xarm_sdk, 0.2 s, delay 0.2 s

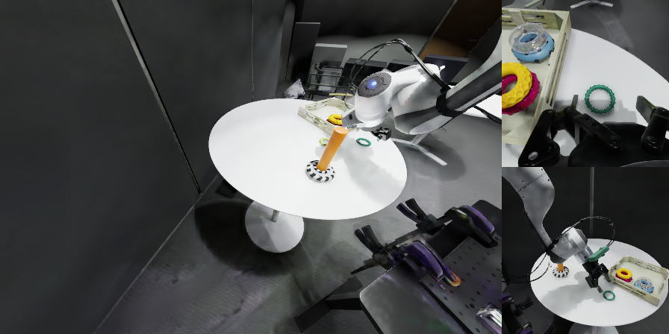R 572 -210 59, 10 -70 -71, -99 -16 1, 87. Camera 278 509 437, 63 -29 -72, -42 -91 1
arm.set_servo_cartesian([572.5, -209.8, 58.6, 179.3, -44.7, -80.6])
arm.set_gripper_position(849)

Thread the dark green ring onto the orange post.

arm.set_servo_cartesian([581.1, -217.2, 45.3, 180.0, -45.3, -80.9])
arm.set_gripper_position(850)
